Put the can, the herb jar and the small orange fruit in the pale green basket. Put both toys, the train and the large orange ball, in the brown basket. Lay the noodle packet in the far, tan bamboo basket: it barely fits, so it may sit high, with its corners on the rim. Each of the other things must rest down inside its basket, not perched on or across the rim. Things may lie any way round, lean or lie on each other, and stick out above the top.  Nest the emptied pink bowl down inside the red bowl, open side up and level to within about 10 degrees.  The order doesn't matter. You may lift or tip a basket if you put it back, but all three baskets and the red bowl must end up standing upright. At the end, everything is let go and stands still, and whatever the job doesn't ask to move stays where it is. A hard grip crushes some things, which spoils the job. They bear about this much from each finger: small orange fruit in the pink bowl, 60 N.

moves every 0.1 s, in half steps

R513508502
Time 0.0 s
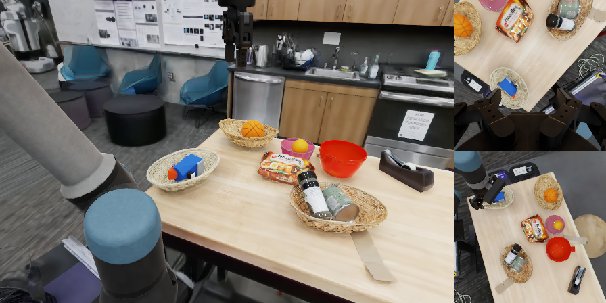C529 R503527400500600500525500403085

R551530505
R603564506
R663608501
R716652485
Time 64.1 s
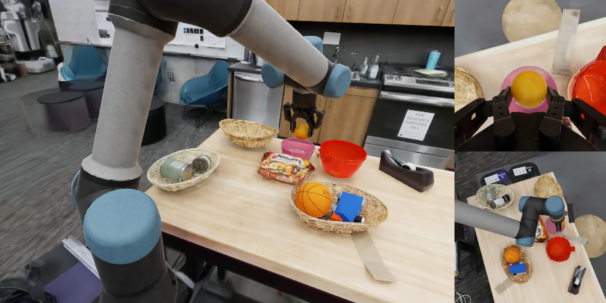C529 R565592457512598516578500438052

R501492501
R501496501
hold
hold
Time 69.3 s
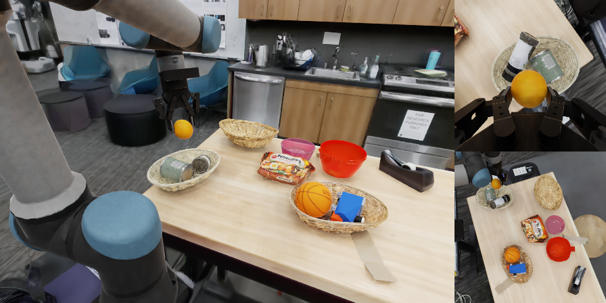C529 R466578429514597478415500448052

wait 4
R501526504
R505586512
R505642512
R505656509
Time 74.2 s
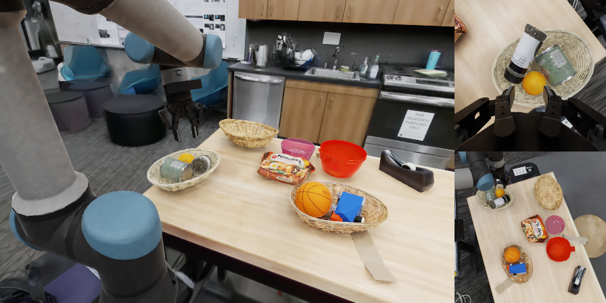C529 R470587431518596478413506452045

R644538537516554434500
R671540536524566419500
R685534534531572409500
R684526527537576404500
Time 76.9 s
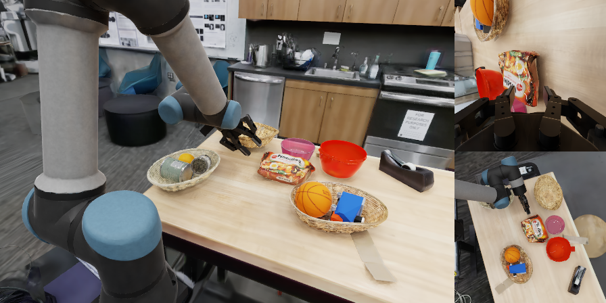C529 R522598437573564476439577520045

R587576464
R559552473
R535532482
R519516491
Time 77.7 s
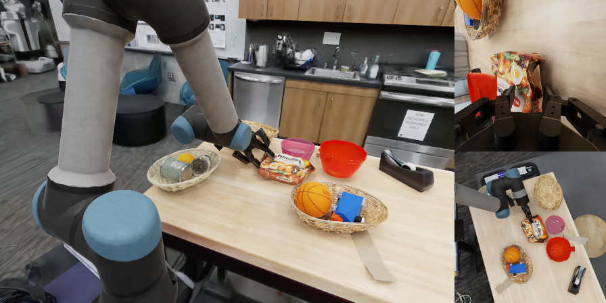C529 R533608432573564477439577520045

hold
hold
hold
R496500501500498500460
R493498501500498500460
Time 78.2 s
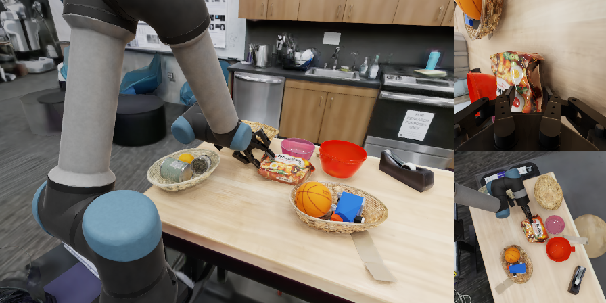C529 R533608432573564477439577519045

R491498502500498500460
R489498502
R487498504500500500467
R486498505500500500467
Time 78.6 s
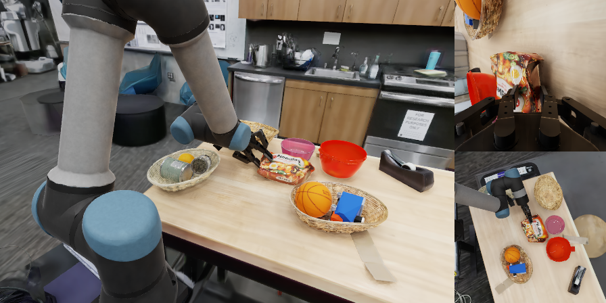C529 R532608432573564477439577519033

R484486504500500500467
R483476502
R482466501
R482456501
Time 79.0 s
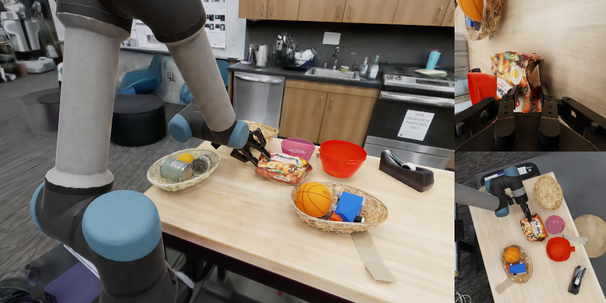C529 R530607432573564477438576519033

R487452501
R490450501
R496448501
R497448503
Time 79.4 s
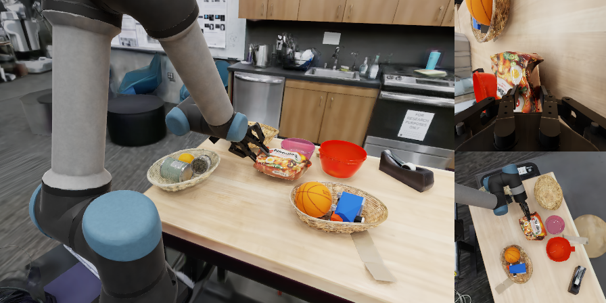C529 R528602432573565477438576518033

R500446503
R501446504
R501446504
R501446504
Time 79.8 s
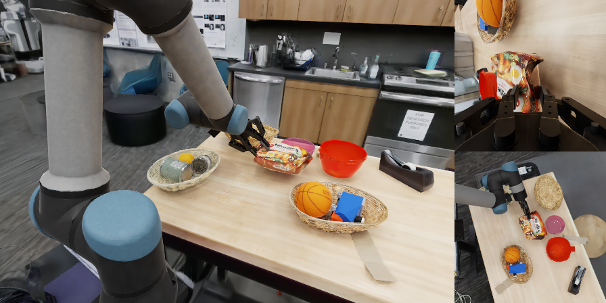C529 R528597432573565477438576519033

R501446504
R500446503
R500446503
R500446503
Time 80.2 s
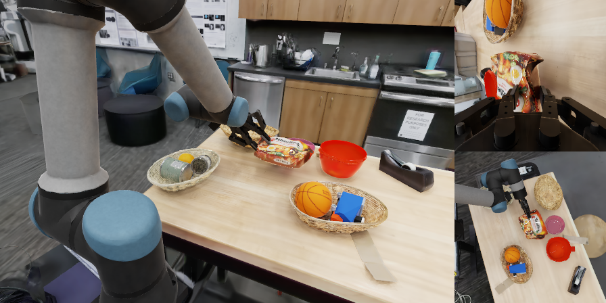C529 R528591432573565477438576518033

R500458503
R500468503
R501478504
R501484504
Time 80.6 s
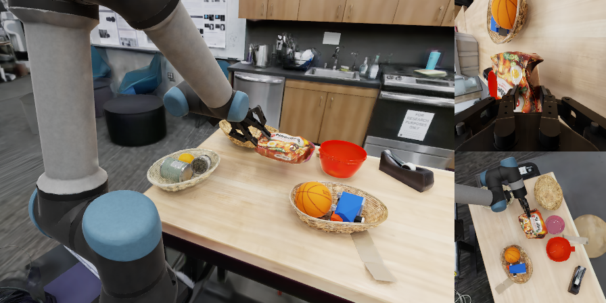C529 R528588432573565477438576519033

R501486504
R500488503
R500492503
R499496501
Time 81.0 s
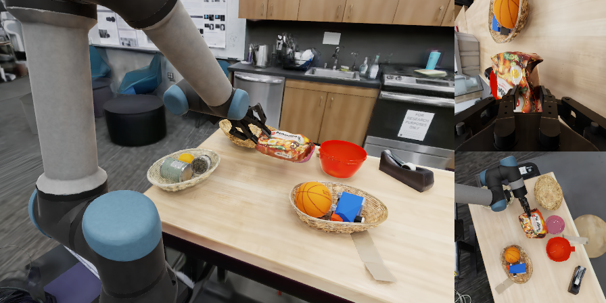C529 R528587432573564477439577519033

hold
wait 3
R500502508
R495498537
R488494576500502503490
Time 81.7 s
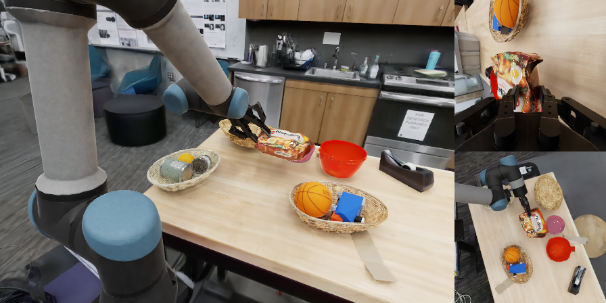C529 R528586434573564477439577519033

R476488622501502504490
R460484664503504506490
R441478694503504506490
R421476710501504504490
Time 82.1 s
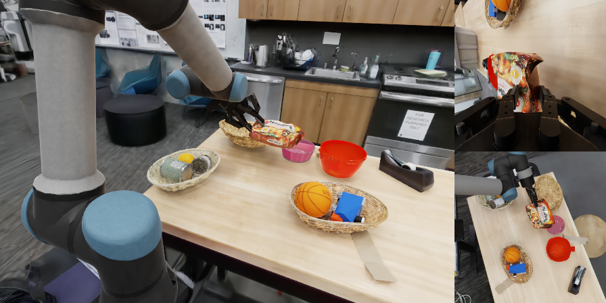C529 R524584452572566477438575521033

R402474711500506503490
R389474699
R387476676500504500490
R395480644
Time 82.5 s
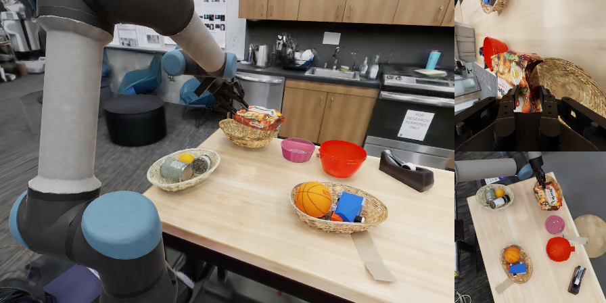C529 R512580476571566476438575523033

R417488605499504499490
R442494567
R464500538
R482504519
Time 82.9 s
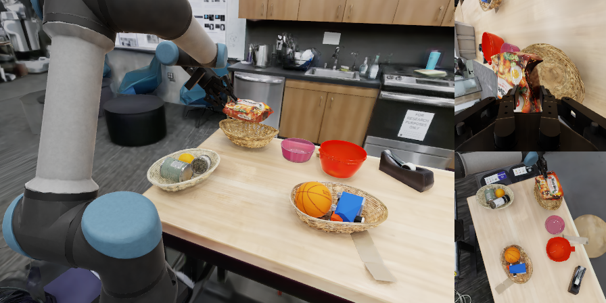C529 R504578486571566475439575523032

R492506510
R497506506
R499506501
R500506500
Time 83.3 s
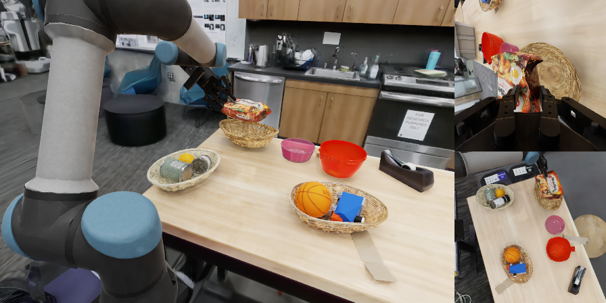C529 R503578487571566474439575523032

R501504499
hold
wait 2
R500514497500496500490
R498546491500488500490
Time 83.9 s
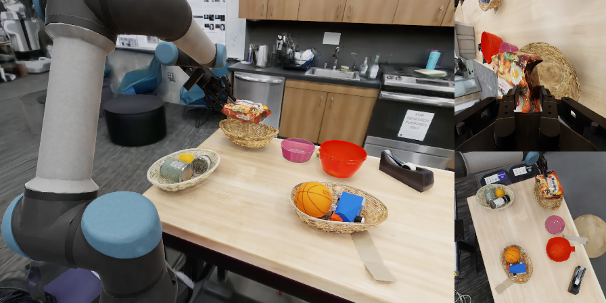C529 R503579487571566475438575523032

R495572486500482500490
R495578483500480500490
R495560486500484500490
R495536488501490499490
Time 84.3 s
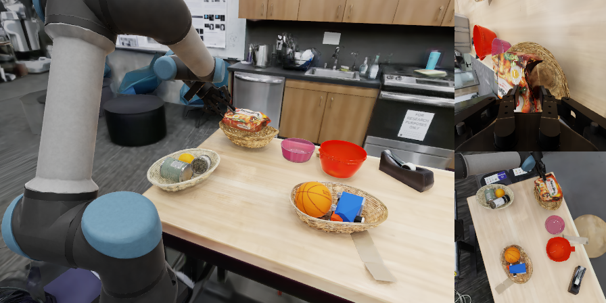C529 R503588485572566480437575518032

R496516493
R499506496
hold
R499496499
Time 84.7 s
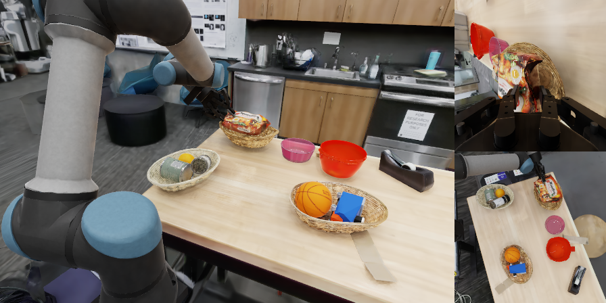C529 R503590485573566481437575518032

R499494499
R499494499
R500494500
hold
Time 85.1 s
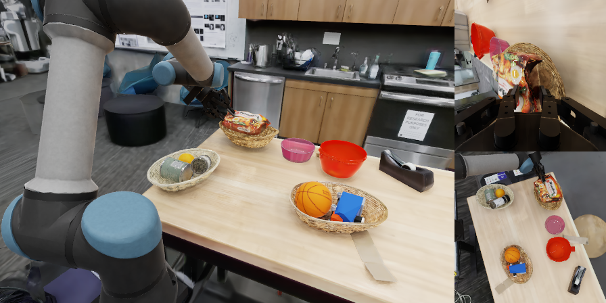C529 R503590484573566482437576518032

hold
hold
hold
hold
R499500501500500500517
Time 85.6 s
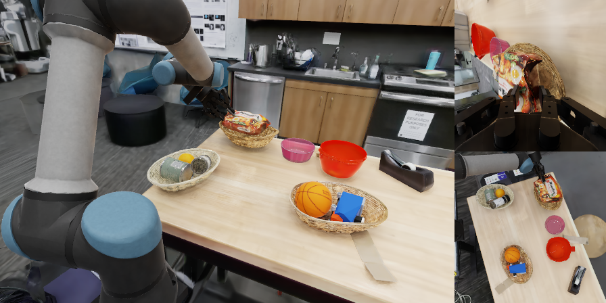C529 R503590484573566481437576518031

R499500501500500500517
R499500501500500500517
R500500500500500500517
R494494503500500500512
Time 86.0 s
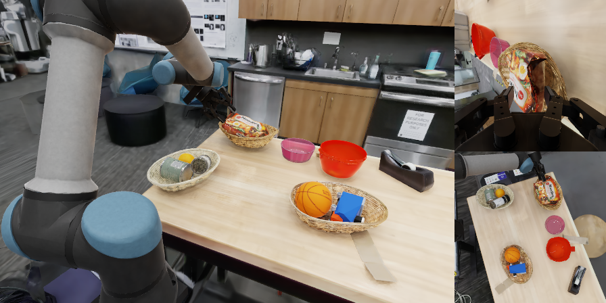C529 R502589485573565481437576517048

R486488505
R478482506
R474476507
R471474507
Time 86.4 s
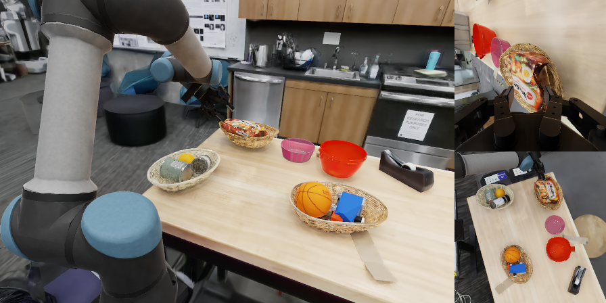C529 R500588485573565481437576517048

R471472507
R477468505
R484464504
R490458501500500500479
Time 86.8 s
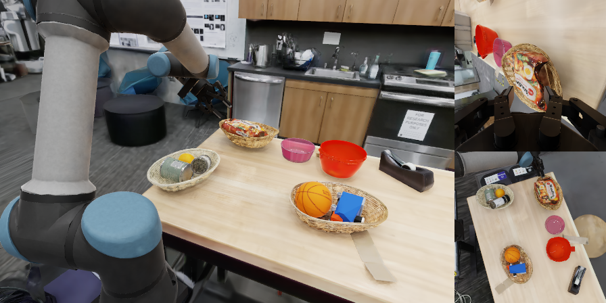C529 R498584486573565481437576517048

R494456500500500500479
R497454500500500500479
R497454500
R500454500501500501494
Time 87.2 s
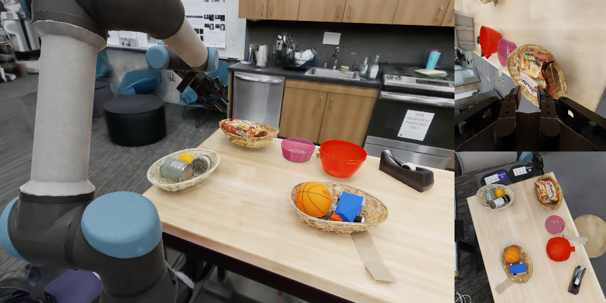C529 R497579486573565481437576517027

R500454500
R500464500
R500476500
R500486500
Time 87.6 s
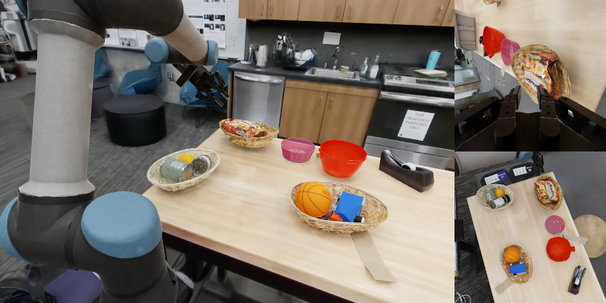C529 R497574486573566482437575518027

R501492499
R501496499
hold
hold
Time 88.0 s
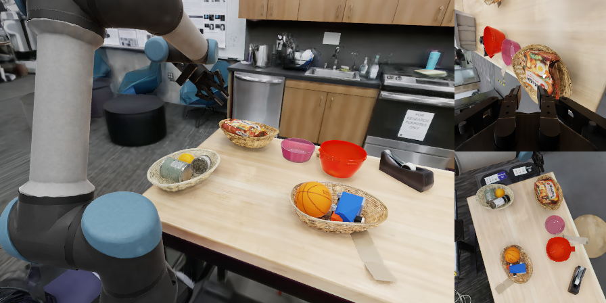C529 R497573486573566482436575518027

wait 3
R514508498501506504500
R553522495508522512500
R607542487517546525500
R665562477529572538500
R716578464540598550500
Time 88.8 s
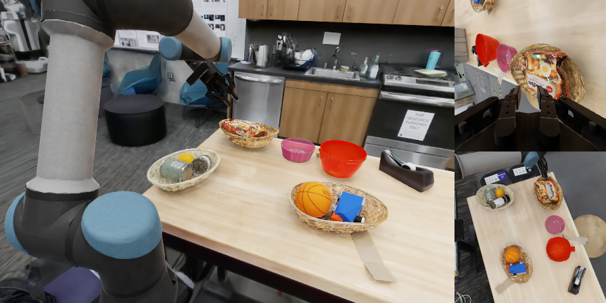C529 R508577485563574475434568533027

R750582448548618556500
R700566456538596544500
R704558447540600544500
R697548443538598541500
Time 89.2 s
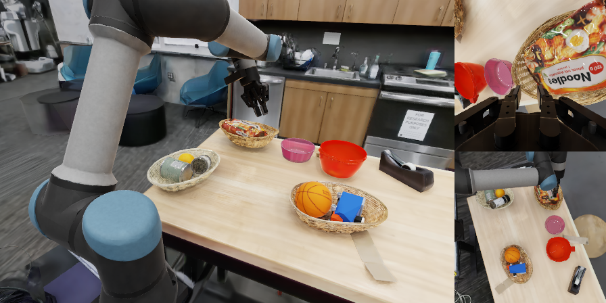C529 R532584480537588469443548567027

R687540441538596539500
R654532449531580531500
R607524463520556522500
R563518478512534513500
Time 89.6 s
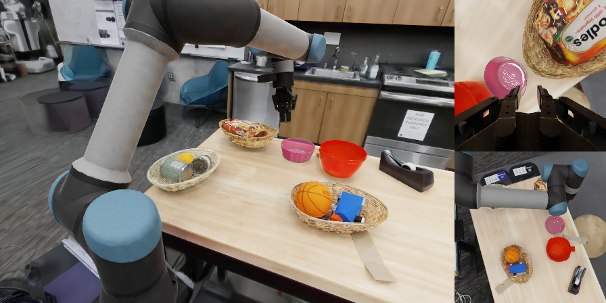C529 R554588473511596474468528591027

R533514489504518507500
R516512494501508504500
R507510499
R503510500
